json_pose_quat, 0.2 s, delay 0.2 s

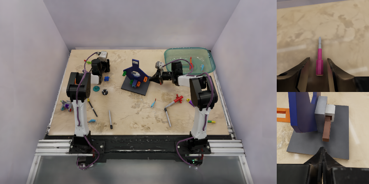R 431 -72 72, 17 95 -26, 98 -18 -3, 0. L 602 251 18, 93 -17 -33, -18 -98 0, 34. Camera -155 12 954, 48 0 -87, 0 -100 0
{"right": {"position": [0.431, -0.072, 0.072], "rotation": [0.398, -0.615, -0.500, -0.461], "gripper": 0.000}, "left": {"position": [0.602, 0.251, 0.018], "rotation": [0.052, 0.814, -0.073, 0.575], "gripper": 0.034}}

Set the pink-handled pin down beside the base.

{"right": {"rotation": [0.399, -0.615, -0.500, -0.461]}, "left": {"position": [0.600, 0.248, 0.016], "rotation": [0.053, 0.815, -0.076, 0.572], "gripper": 0.033}}
